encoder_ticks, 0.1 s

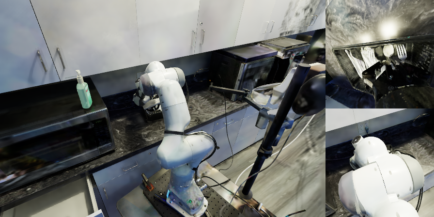R joints -16 38 -9 -101 -24 137 23, 591 -321 227, -11 -34 -93, 46 82 -35, 9. Camera -302 401 1071, 61 -55 -57, -66 -75 1
1870,2476,1951,903,1773,3610,2312,9

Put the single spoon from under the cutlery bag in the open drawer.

1857,2470,1966,896,1767,3620,2256,0
